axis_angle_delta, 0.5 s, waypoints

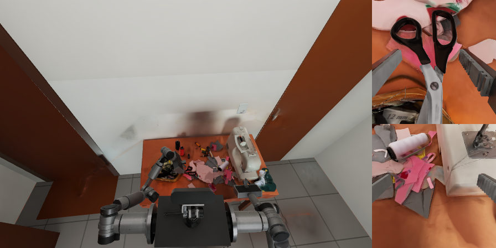R 309 -388 122, 78 3 -63, 5 -100 1, 92. L 415 15 75, -9 -49 -87, -95 -22 22, 61. Camera -113 31 1274, 65 -2 -76, -1 -100 1

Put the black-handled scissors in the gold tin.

right position: 0.1 -0.1 0.2; rotation: 0.52 -0.77 0.37 0.2
left position: -0.7 0.5 -1.6; rotation: 0.55 -0.36 -0.75 0.7; gripper: 6.2
